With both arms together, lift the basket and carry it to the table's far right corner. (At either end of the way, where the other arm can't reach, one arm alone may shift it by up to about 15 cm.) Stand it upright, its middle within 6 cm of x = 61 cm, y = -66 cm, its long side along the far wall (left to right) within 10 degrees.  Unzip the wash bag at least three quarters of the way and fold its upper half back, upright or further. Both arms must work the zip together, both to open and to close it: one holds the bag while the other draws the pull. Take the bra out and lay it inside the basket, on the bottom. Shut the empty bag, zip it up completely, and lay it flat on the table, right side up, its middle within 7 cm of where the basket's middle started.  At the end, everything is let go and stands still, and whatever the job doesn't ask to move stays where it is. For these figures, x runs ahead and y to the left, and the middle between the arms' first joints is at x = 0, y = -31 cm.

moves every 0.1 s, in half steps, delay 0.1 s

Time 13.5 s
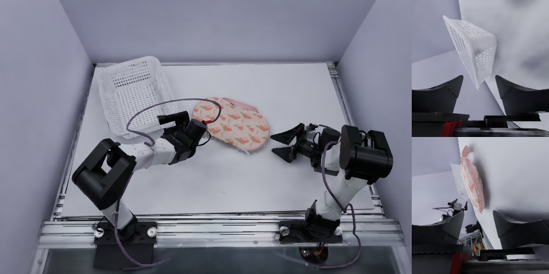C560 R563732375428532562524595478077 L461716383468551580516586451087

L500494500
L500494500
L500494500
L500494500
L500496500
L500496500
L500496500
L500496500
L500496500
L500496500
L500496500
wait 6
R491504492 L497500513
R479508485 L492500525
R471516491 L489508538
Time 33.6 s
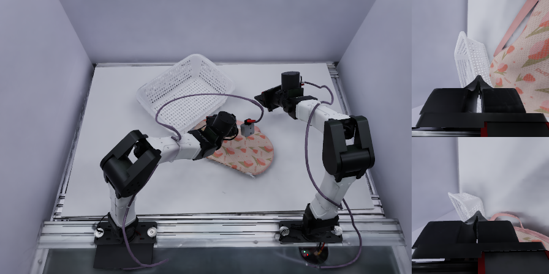C560 R551715418475564573531576443000 L512712394528547584519583447000

R507456511514502502500 L504456511511496493500
R498478506507500501500 L499472504507498495500
R496500502 L497482500
R496508499 L498486499
R494510498 L498490499
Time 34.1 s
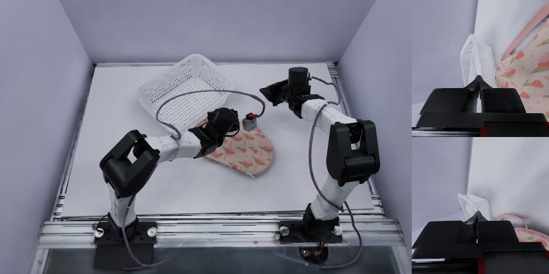C560 R554708420475558577529581448000 L513706396528542586523584452000

R494510498
R496508499 L498506499
R496508499 L498508499
R496508499 L498508499
R477498493494494495540 L494494479502496501540
R459490486489492491540 L487482460506492500540
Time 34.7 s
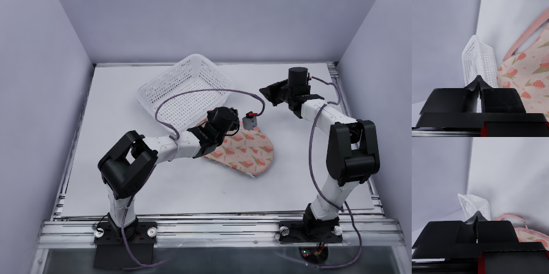C560 R553708420475559577529580448007 L513705396528541587524585452006

R446478483489490488540 L477470444510488495540
R445468484490490484540 L471470433511486493540
R453470484492490482540 L461476435511482491540
R459472483493492481533 L453484441511478491532
R459476486496492480511 L446502446508478491510
